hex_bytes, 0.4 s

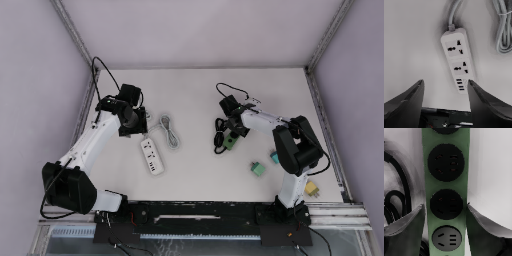R 186 911 511, 31 83 46, 81 2 -58, 46. L -235 788 429, -5 93 35, 99 1 12, 50. Camera 945, -2 87 49, 100 3 0

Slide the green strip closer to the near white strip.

58E77D6707AD81188FFFF8008008008008008006A5
